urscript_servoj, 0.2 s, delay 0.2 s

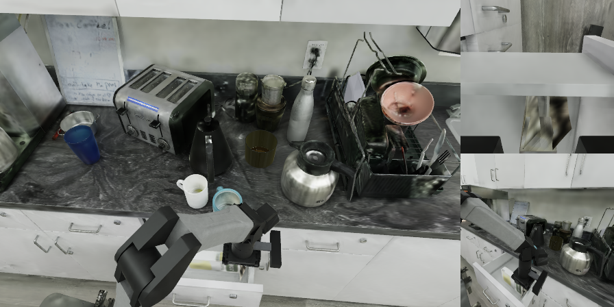R joints -35 119 78 -50 -3 45, 299 -161 134, 2 5 -100, -99 -16 -3, 18. Camera -2 -255 944, 65 16 -74, 24 -97 0
servoj([-0.6148, 2.0690, 1.3587, -0.8718, -0.0550, 0.7915])
rq_move(193)

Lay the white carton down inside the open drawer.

servoj([-0.6004, 2.1236, 1.3261, -0.8283, -0.0345, 0.8165])
rq_move(204)
